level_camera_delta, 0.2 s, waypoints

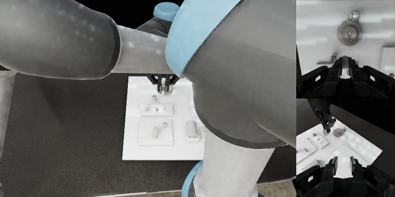R 267 541 585, -52 68 51, 70 0 71, 26. L 53 646 679, 0 100 0, 100 0 0, 12. Camera 717, 0 72 70, 100 0 0

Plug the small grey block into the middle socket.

R500500500500500500499 L500499498500500499488
